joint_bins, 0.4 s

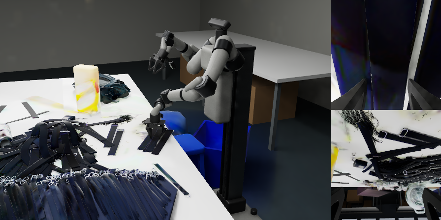R joints 51 77 111 -142 15 -66 -85, 278 -258 318, 57 0 -82, 4 100 3, 89. L joints -50 29 -83 -105 -27 41 -65, 357 1 18, 1 1 -100, -84 55 0, 45. Camera 951 1681 823, -34 -88 -34, -93 36 0

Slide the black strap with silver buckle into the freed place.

128 128 128 128 128 128 128 252 117 130 133 119 133 130 118 132
